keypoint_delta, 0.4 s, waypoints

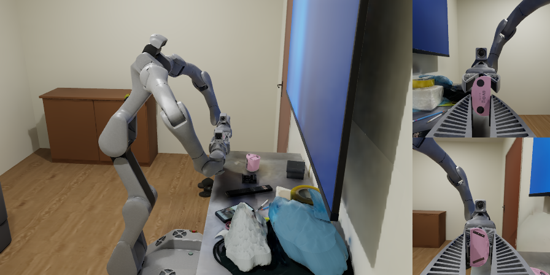R 79 659 1807, 10 0 100, 99 -2 -10, 45. L 81 683 1832, -10 -2 -100, -100 1 10, 31. Base. Camera 887, 0 34 94, 100 0 0

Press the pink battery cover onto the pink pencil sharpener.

R499477484427501509577496493 L501479516504499499495498500 B500500500
